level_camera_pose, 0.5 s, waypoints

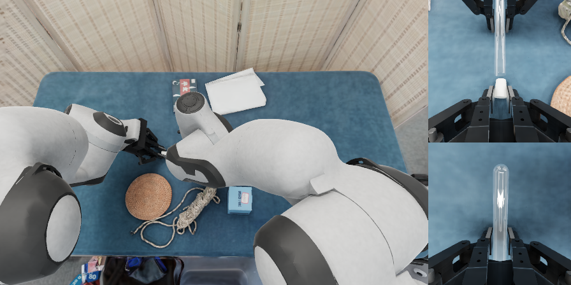R -57 837 320, 1 100 -1, 1 -1 -100, 19. L -196 830 318, 57 82 1, 1 0 -100, 18. Camera 858, -1 92 39, 100 1 0
R486709330501600499501499400019 L451708330557582501501500400018

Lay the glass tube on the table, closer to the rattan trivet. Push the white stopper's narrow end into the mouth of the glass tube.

R486709330500600499501499400001 L453708330557582501502500400000
